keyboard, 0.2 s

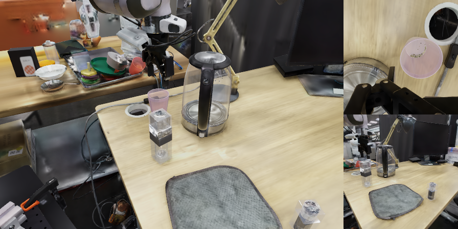R -46 378 732, 0 100 0, -57 0 82, 88. Camera 511, 0 57 82, 100 0 0

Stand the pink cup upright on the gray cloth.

> d1 f3 w1
